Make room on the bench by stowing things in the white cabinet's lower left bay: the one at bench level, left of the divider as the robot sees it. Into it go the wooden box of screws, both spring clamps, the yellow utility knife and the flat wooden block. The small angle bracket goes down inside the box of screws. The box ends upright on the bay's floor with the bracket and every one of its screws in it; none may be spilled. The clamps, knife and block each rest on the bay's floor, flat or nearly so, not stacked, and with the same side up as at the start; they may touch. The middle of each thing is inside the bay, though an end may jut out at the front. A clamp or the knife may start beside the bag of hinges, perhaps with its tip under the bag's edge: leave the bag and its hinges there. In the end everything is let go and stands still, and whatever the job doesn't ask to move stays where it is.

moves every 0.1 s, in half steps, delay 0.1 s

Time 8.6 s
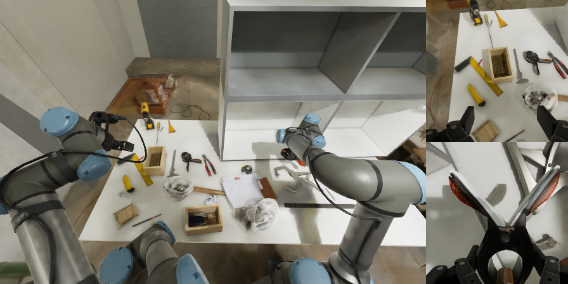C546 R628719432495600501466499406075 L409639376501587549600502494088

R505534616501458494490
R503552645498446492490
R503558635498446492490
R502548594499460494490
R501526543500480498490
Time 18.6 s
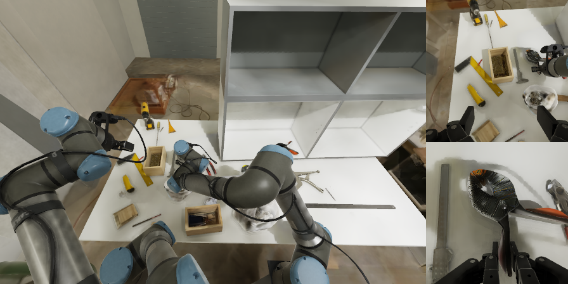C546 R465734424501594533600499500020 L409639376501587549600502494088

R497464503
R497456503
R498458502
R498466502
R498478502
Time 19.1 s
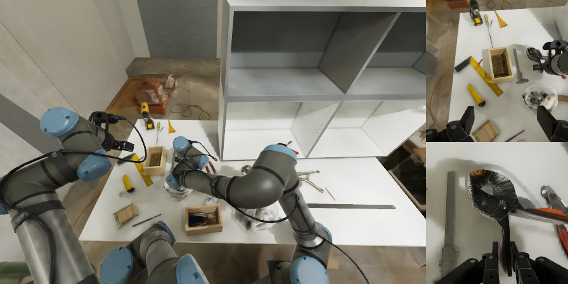C546 R465728424501594533600499500020 L409639376501587549600502494088

R496488501
R498490500
R498490500
R498490500
R498492500
R498494500
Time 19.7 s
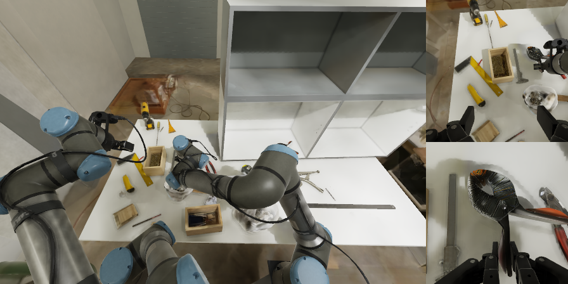C546 R465726424500594534600499500020 L409639376501587549600502494088

hold
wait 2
R518492496498496498490
R566472483493490497490
R636448460489478494490
R698432432482470494490
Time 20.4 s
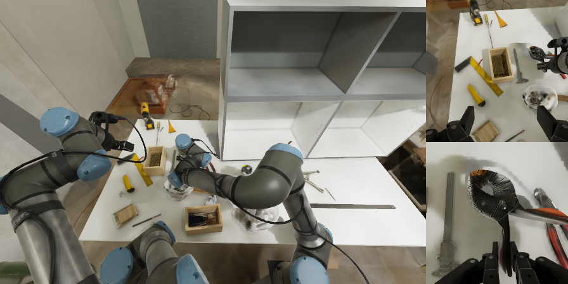C546 R471723422500595531600499504020 L409639376501587549600502494088

R730430402480462494490
R736444380479462497490
R716462372481462498490
R671480386485470499490
R609492421490480500490
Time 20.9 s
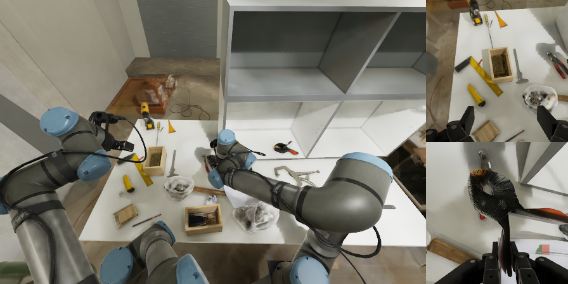C546 R519710399496599517595498532020 L409639376501587549600502494088

R551500462496492501490
R514502491
R502504500
hold
hold
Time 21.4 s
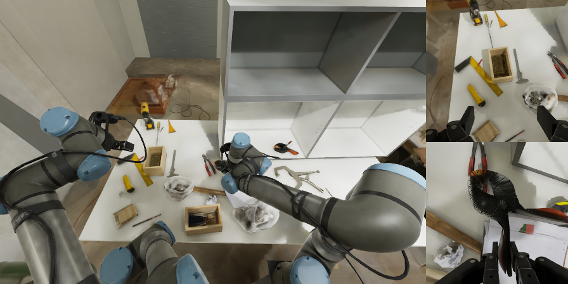C546 R529709392495599514593500538020 L409639376501587549600502494088

hold
R518504515
R559512553500504502490
R618520599502506502490
R670528628505510503490
R696530627507510503490
R687528604507510503490
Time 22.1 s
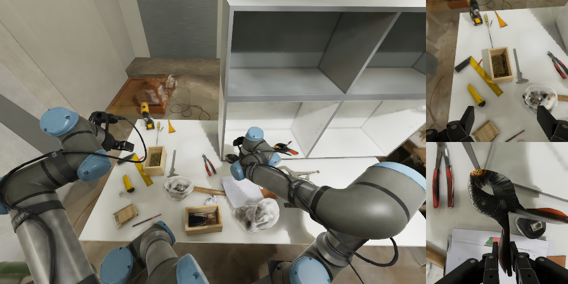C546 R551713409494599516594500534020 L409639376501587549600502494088

R633520565504506501490
R564510529
R516504507
hold
hold
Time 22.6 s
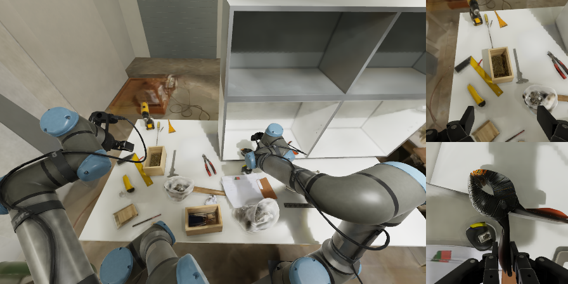C546 R573716420494598519595500530020 L409639376501587549600502494088

hold
R495500515500498500490
R482500557502492502490
R465500612505482503490
R451508660508476507490
R447518688510470506490
R449532696512470508490
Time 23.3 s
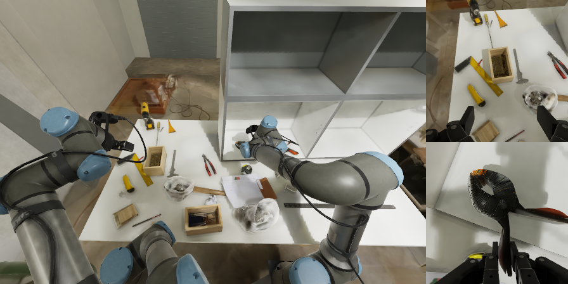C546 R566716441489597521591501541020 L409639376501587549600502494088

R456542688511468506490
R464546664511472506490
R473544627509476504490
R485532579507486503490
R493516534502494502490
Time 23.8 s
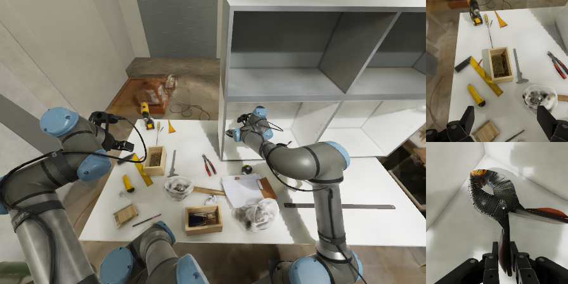C546 R557725478480594527580500560020 L409639376501587549600502494088

R500506508
hold
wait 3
R500512500
R500522500
R500528500
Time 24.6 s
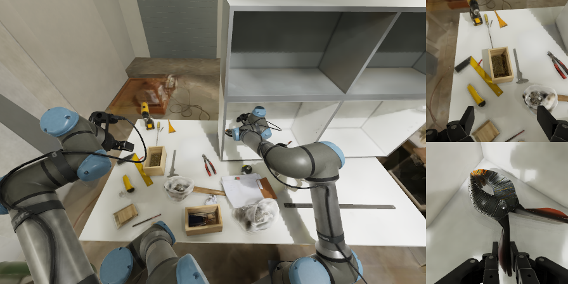C546 R557727481479594527579500561020 L409639376501587549600502494088

R502528498
R502524498
R500518498
R500512500
R500508500500500500522
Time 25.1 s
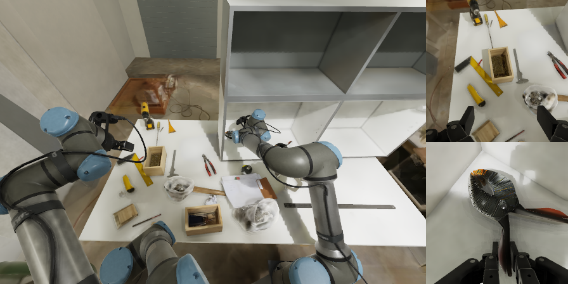C546 R557732481479594527579500561020 L409639376501587549600502494088

R500504500500500500522
R500502500500500500522
R500502498500500500513
hold
hold
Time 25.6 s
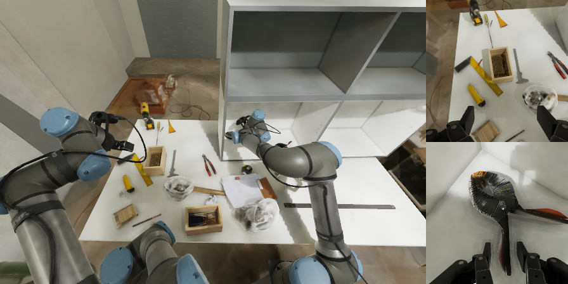C546 R557733481479594527579500561041 L409639376501587549600502494088

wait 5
R500486500
R500474500
R500464500
R500464502
R500468502500500500540
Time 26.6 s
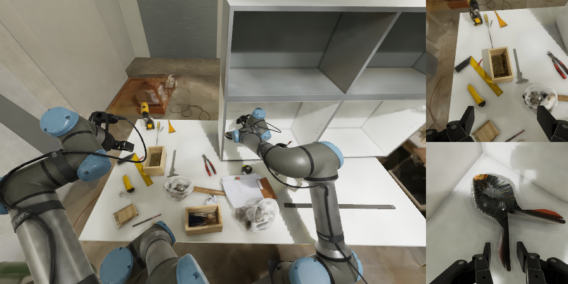C546 R557729480479594527579500561041 L409639376501587549600502494088

R500472502500500500540
R500482500500500500540
R500490500500500500532
R500496500500500500519
R500498500500500500507
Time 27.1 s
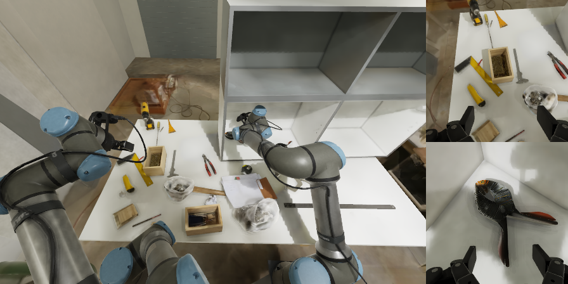C546 R557725480479594527579500561084 L409639376501587549600502494088

hold
hold
R527494494
R602480469500506498500
R702464425499512496500
R785452371497520497500
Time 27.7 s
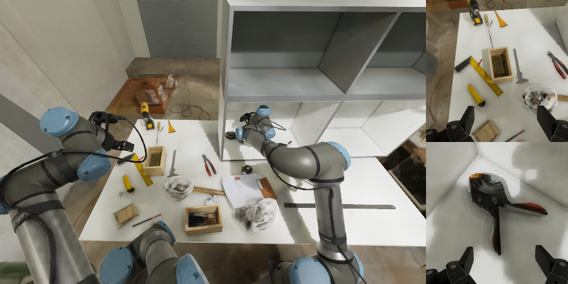C546 R567723477480594527580500559088 L409639376501587549600502494088

R703466400498514498500
R708470366498516498500
R721472322498516498500
R698478338498516498500
R665482330498514500500
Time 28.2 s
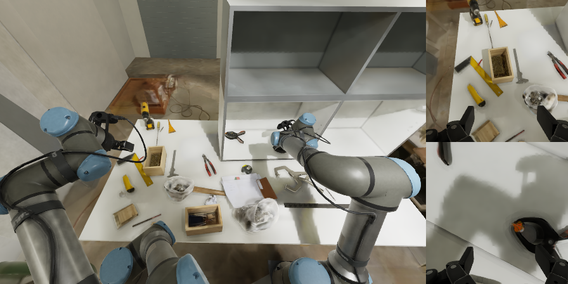C546 R621715445486595527588499548088 L409639376501587549600502494088

R643492321498514500500
R624494339498512500500
R578496378500510500500
R546502420500506500500
R540502430498506498500
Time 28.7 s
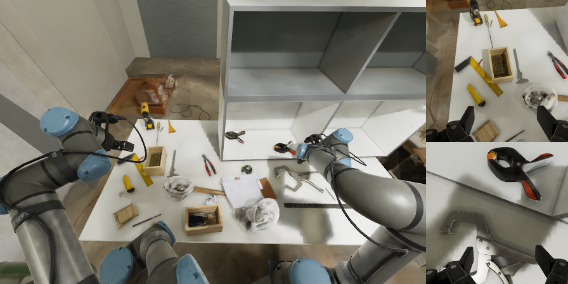C546 R646713413488595528592500540088 L409639376501587549600502494088

R511500483
R500502498
hold
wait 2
R531496485502512500500
R605482448502542502500
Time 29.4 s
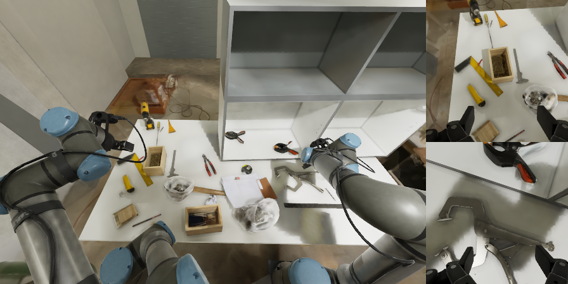C546 R650713407489596527593500538088 L409639376501587549600502494088

R692464394504576501500
R737452349506600501500
R719452335508596498500
R652466370506570499500
R571484433502534500500
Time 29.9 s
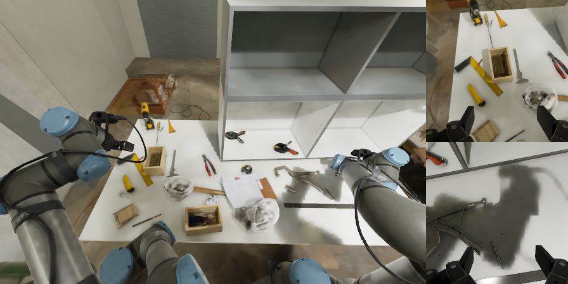C546 R690704381507594532598499479088 L409639376501587549600502494088

R518496482500510500500
hold
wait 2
L497504503
L488512511500498500500
L474528522500494500500
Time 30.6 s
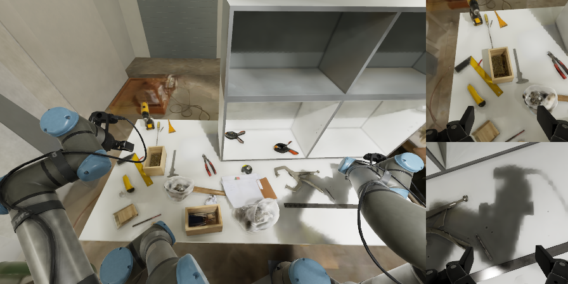C546 R696703376510594532595500470088 L409639376501587549600502494088

L460544533500490500500
L450560542500486500500
L443574547498484500500
L437588551498482500500
L434600554500480500500
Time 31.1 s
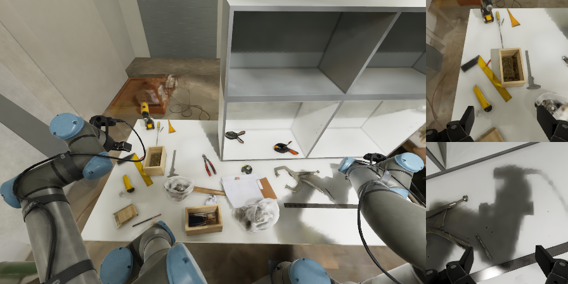C546 R696703376511594532595499470088 L399651384496587549600503503088

L436610551502478500500
L439618546502476500500
L445626537500476502500
L449630530502474502500
L458632522502474502500
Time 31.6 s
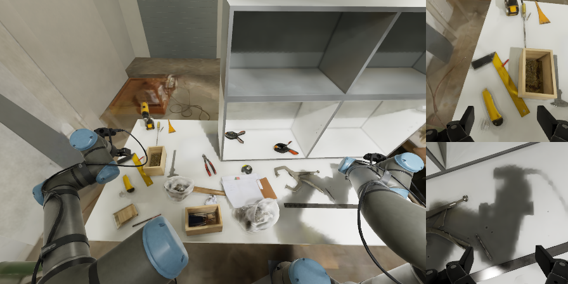C546 R696703376511594532595499470088 L385677395487587548598503521088

L466628512504474499500
L474624502504474499500
L482616492504474501500
L488608484504474501500
L495598479504476501500
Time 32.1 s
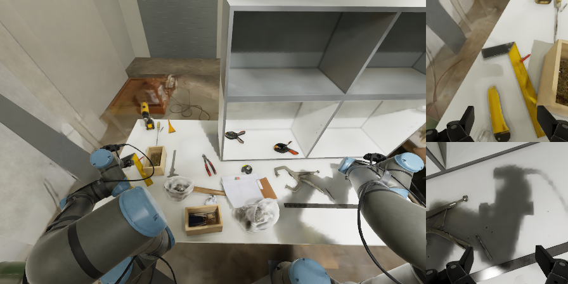C546 R696703376511594532595499470088 L378704396477585547591503540088

L500586473506478499500
L504574471506480501500
L507562468506482501500
L508550470504484501500
L509538475504488499500
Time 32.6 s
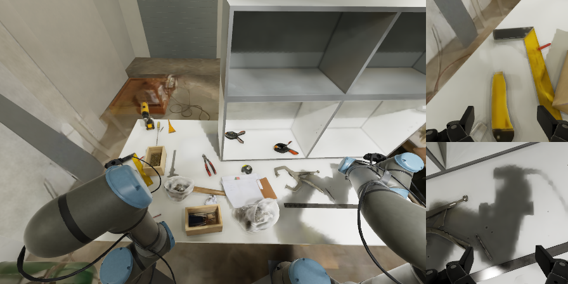C546 R696703376511594532595499470088 L378722390469583547584501555088

L506526482502492500500
L504516489
L501508494
hold
hold
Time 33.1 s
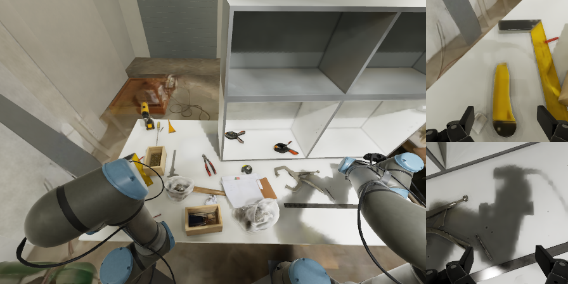C546 R696703376511594532595499470088 L379726387467582546581500559088

hold
hold
L495510503500498500471
L491520506500498500471
L488526509500498500471
L488526511500498500487
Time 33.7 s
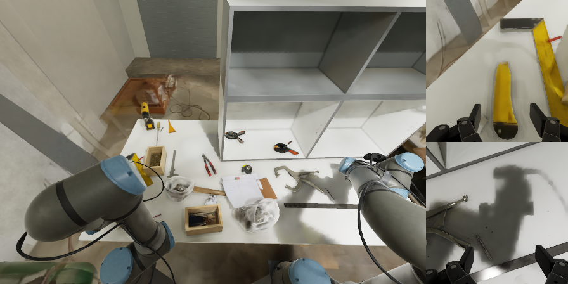C546 R696703376511594532595499470088 L378729387466582546580500559065

L489526515
L489526515
L489526517
L487526517
L487528517
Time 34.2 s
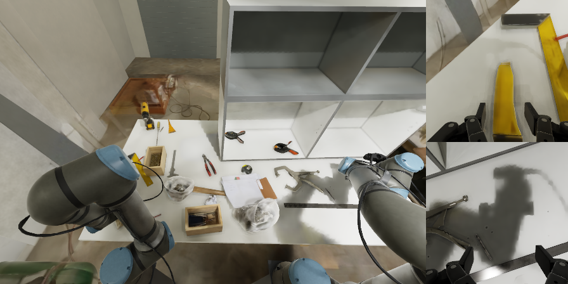C546 R696703376511594532595499470088 L376735390466582545580500560059

L490520512
L493514508
L495508507
L497506505500500500460
L498502502500500500460
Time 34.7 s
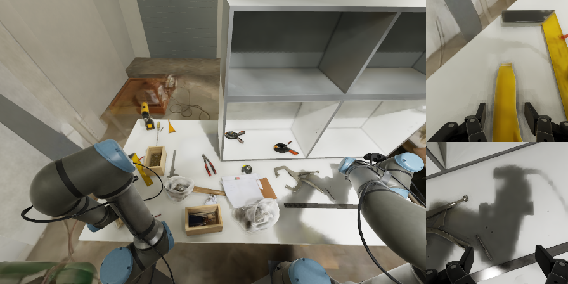C546 R696703376511594532595499470088 L374739393466582545580500560059

L500498500500500500460
L500498502500500500460
L500498502500500500462
L500498502500500500463
L500500500500500500463
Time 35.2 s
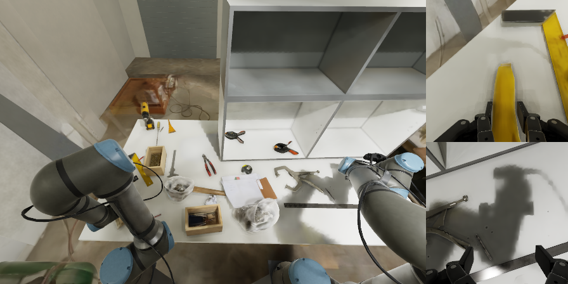C546 R696703376511594532595499470088 L374739393466582545580500560038

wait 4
L500488500
L500476500
L500464500
L500466500
L500466500
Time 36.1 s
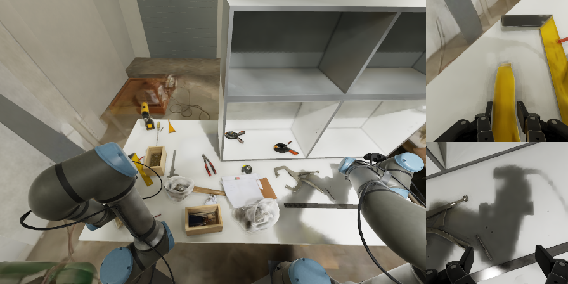C546 R696703376511594532595499470088 L374735393466582545580500560038

L500466500
L500464500
L498464502
L498476502
L498488502
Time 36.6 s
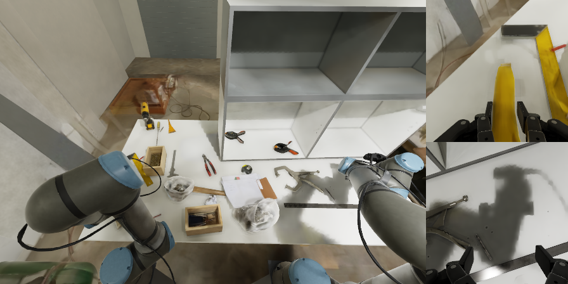C546 R696703376511594532595499470088 L374728393466582545580500560038

hold
L500500500
L511490504502502502490
L542464515503504503490
L586426526506506507490
L626390532506508509490
L650366522510510510490
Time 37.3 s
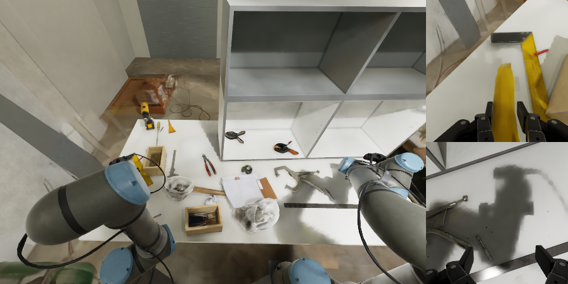C546 R696703376511594532595499470088 L383719396465581548581501558038

L659356506512512510490
L651362487516512507490
L624386477513510505490
L581424478511506502490
L536466488
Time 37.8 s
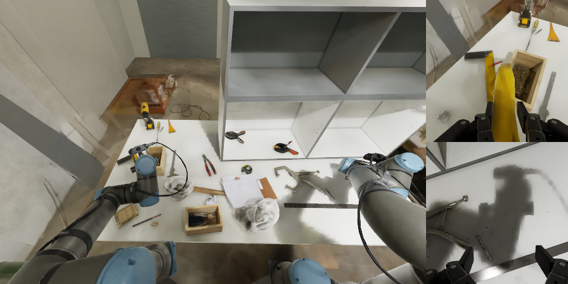C546 R696703376511594532595499470088 L415690395465573558586501551038

L507490496
hold
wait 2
L510500510498500498490
L544500531496502493490
L596502563491504488490
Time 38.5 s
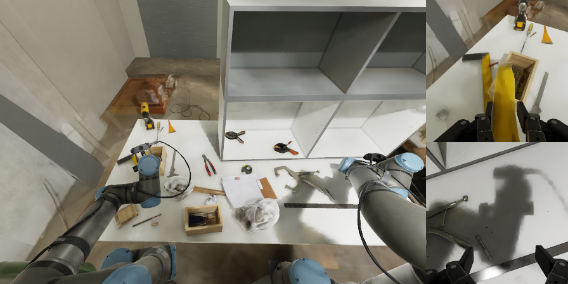C546 R696703376511594532595499470088 L419687395466573559586500551038

L654508587488506482490
L709518595484506481490
L759534586480506484490
L799550563479508486490
L701538531486504493490
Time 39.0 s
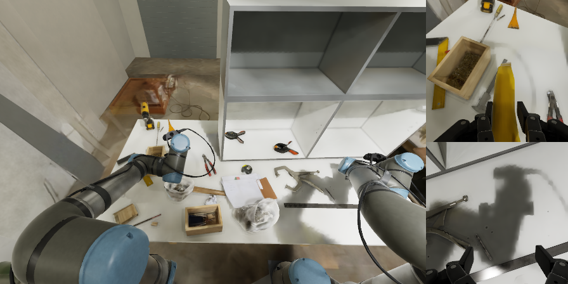C546 R696703376511594532595499470088 L461691414478583551588494547038

L710548503487504495490
L731560478486502501490
L711552480488504501490
L686556459490502502490
L674556443492502502490
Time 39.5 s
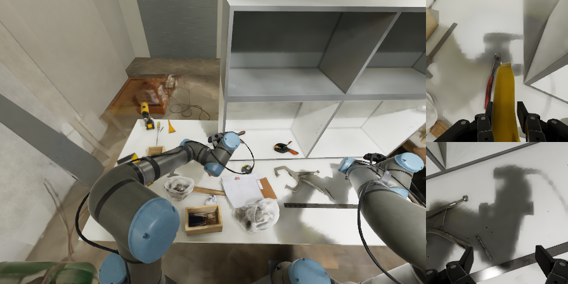C546 R696703376511594532595499470088 L510702413482588543589497545038

L709566425493504504490
L625546444495502505490
L556522473
L513508493
hold
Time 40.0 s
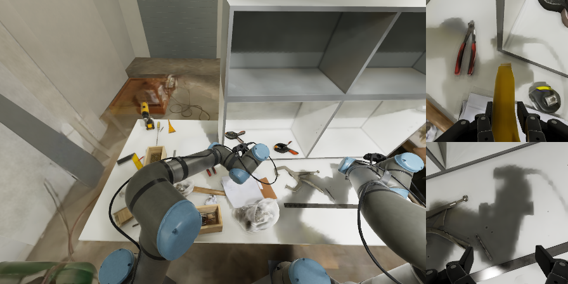C546 R696703376511594532595499470088 L539711402480590540590500544038

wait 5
L506502509502502500490
L526504535504504499490
L550508571504508501490
L575512606506512501490
L584524629509514502490
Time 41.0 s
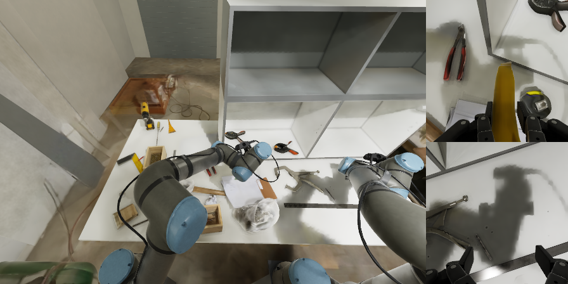C546 R696703376511594532595499470088 L545712410481589542591500541038

L590532640511516504490
L589540642511516504490
L583546635511516504490
L570552620509514504490
L555550599509512504490
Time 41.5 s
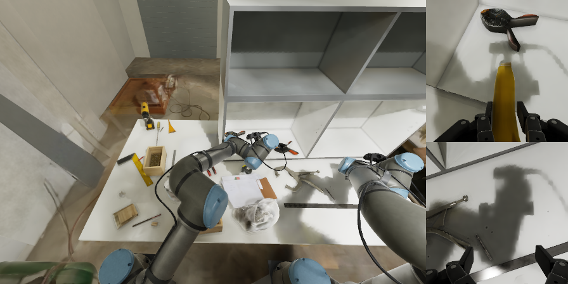C546 R696703376511594532595499470088 L565721440485585551596499530038

L539540575507510505490
L523528548505506503490
L511510522
L501502506
hold
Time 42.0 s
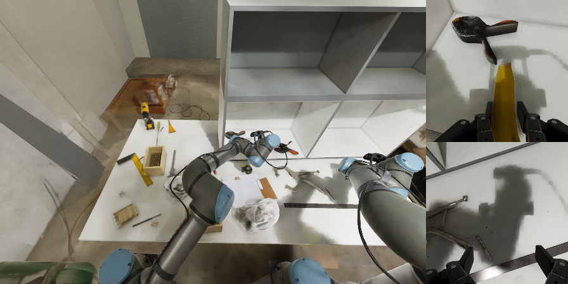C546 R696703376511594532595499470088 L572727453486582555597500524038

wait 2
L498510500
L498520500
L500526500
L500526500
L500524500
L500520500
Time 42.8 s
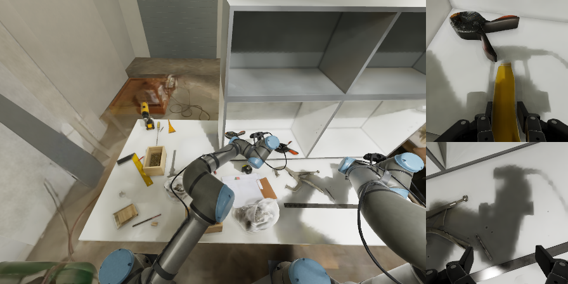C546 R696703376511594532595499470088 L572731453486582555597500524038

L500514500
L500510498
L500508498500500500522
L500506498500500500522
L500502500500500500522
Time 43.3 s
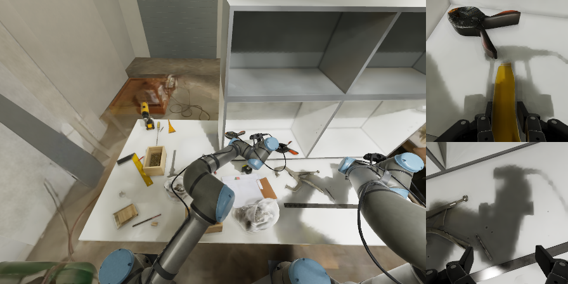C546 R696703376511594532595499470088 L572733453486582555597500524040

L500502500500500500517
hold
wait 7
L500488500
L500476500
L500466500
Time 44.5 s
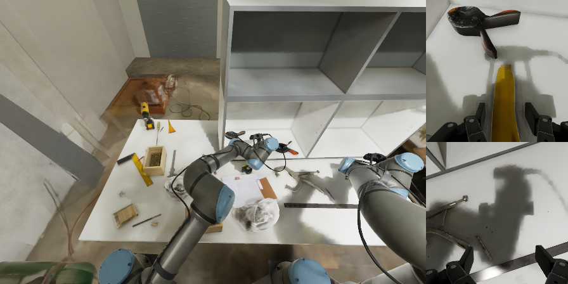C546 R696703376511594532595499470088 L572734453486582555597500524060

L502454502
L502464502
L502476500
L500486500
L500488500
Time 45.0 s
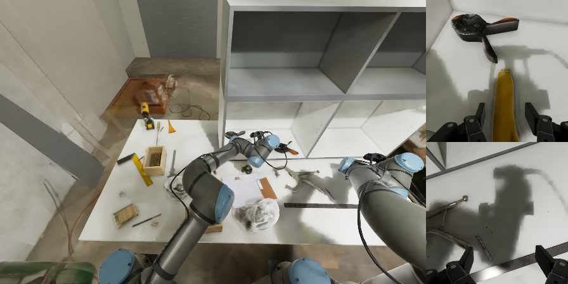C546 R696703376511594532595499470088 L572729453486582555597501524060

L500490502
L502492502
L502492502
L500492500
L500494500
hold
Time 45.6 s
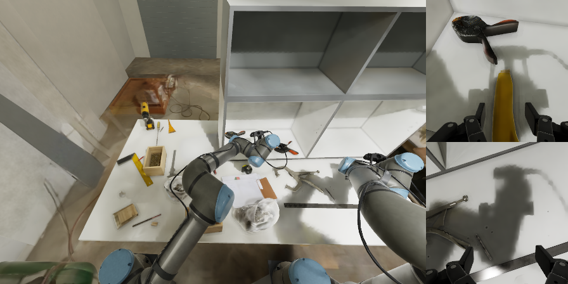C546 R696703376511594532595499470088 L572728453486582555597500524060

hold
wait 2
L497490497
L486452485
L468398466
L447344444504502499500
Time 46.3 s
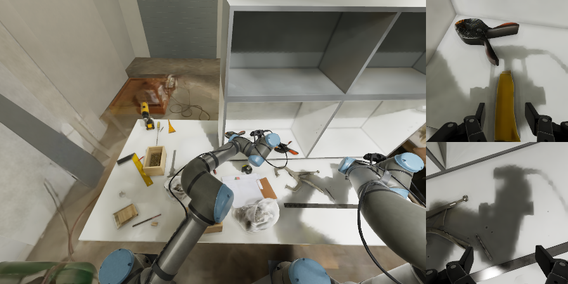C546 R696703376511594532595499470088 L570723452486582555597500524060

L425314422
L405300402504502501500
L388300383504502501500
L377316371
L374340364504502501500
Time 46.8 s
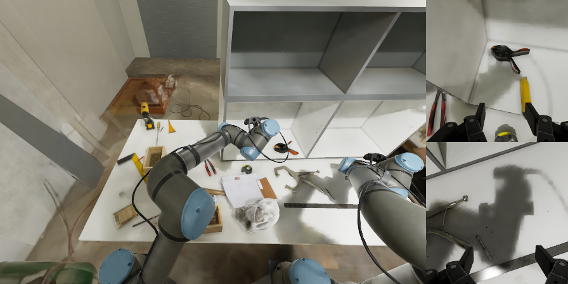C546 R696703376511594532595499470088 L551682431487581558597500523060

L379368369504502501500
L390402383
L413432404
L443460439502502502500
L474484473
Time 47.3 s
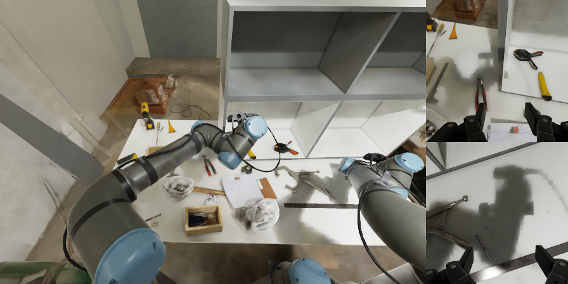C546 R696703376511594532595499470088 L527657406487579560598500522060

L494496493
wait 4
L493504506498498498500
L471514519496494499500
L436530537494488499500
L399548551492480500500
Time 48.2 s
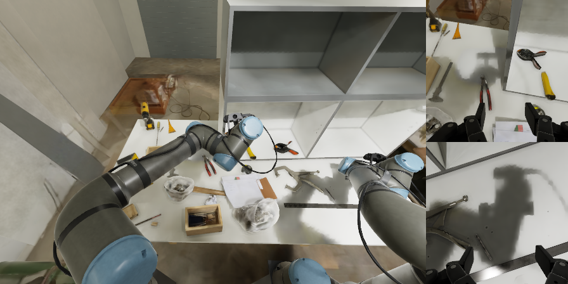C546 R696703376511594532595499470088 L522657405486579559597500523060

L364560563487474499500
L332572566485468495500
L305582564482464494500
L284592552482462492500
L267598537479458490500
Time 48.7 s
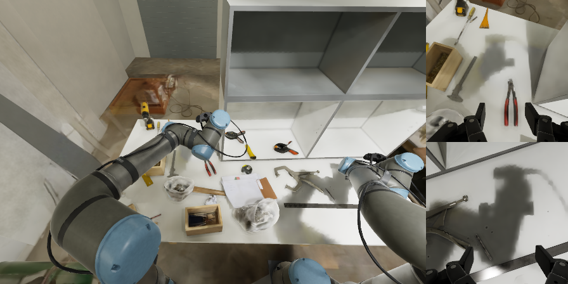C546 R696703376511594532595499470088 L488672419476586545590502544060

L254600516479454488500
L251602494478450484500
L252604471482448482500
L263602448483448479500
L277598426485448479500
